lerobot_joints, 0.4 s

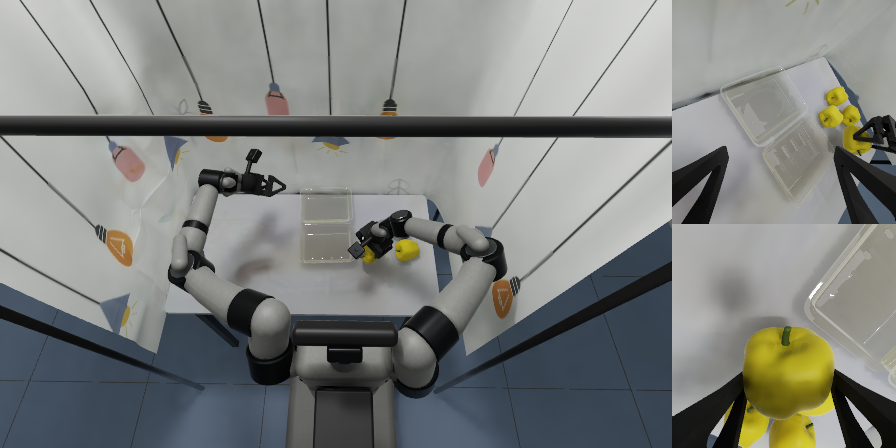R joints -82 38 -98 -91 4 -2 -49, 411 -86 122, -1 16 -99, 74 67 10, 68. L joints -55 49 -38 -71 66 50 -46, 572 238 256, 37 -71 -60, -49 -70 52, 88. Camera -157 3 1252, 51 2 -86, 3 -100 -1
{"right_j1.pos": -82.3, "right_j2.pos": 37.9, "right_j3.pos": -97.6, "right_j4.pos": -90.8, "right_j5.pos": 3.5, "right_j6.pos": -1.7, "right_j7.pos": -49.2, "right_grip.pos": 75, "left_j1.pos": -55.4, "left_j2.pos": 49.1, "left_j3.pos": -38.4, "left_j4.pos": -70.8, "left_j5.pos": 66.0, "left_j6.pos": 50.1, "left_j7.pos": -46.1, "left_grip.pos": 98}

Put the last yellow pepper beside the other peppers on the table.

{"right_j1.pos": -80.6, "right_j2.pos": 41.4, "right_j3.pos": -99.9, "right_j4.pos": -88.5, "right_j5.pos": -4.5, "right_j6.pos": -13.1, "right_j7.pos": -45.7, "right_grip.pos": 30, "left_j1.pos": -55.4, "left_j2.pos": 49.1, "left_j3.pos": -38.4, "left_j4.pos": -70.8, "left_j5.pos": 66.0, "left_j6.pos": 50.1, "left_j7.pos": -46.1, "left_grip.pos": 100}
